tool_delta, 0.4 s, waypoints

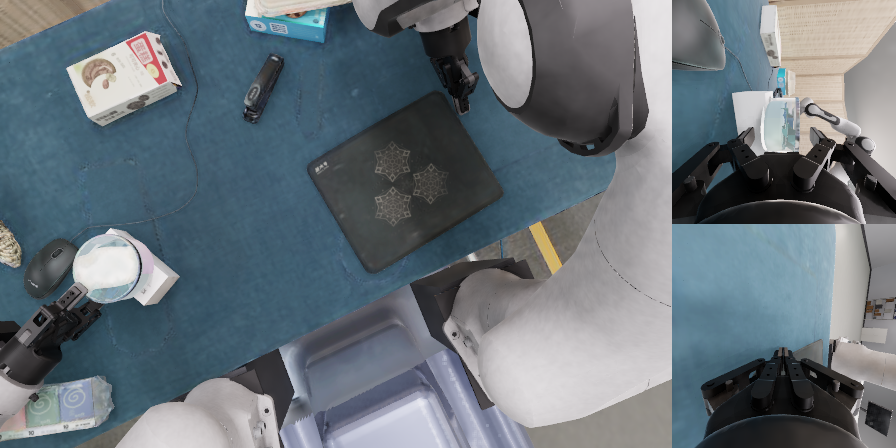R 213 779 298, 36 71 -60, 30 -70 -65, 1. L -382 716 -26, 65 9 75, 6 -100 7, 85. Camera 799, -1 99 11, 100 1 0

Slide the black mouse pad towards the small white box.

R460504500502504498499 L500500500500500500501
